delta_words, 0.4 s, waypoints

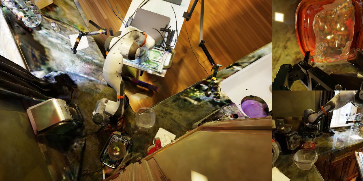R -230 1341 66, 1 100 2, -10 2 -100, 85. Camera 1396, 0 97 23, 100 0 0

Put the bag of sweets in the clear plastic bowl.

R down 39 near 1 tipnear 1 ccw 1
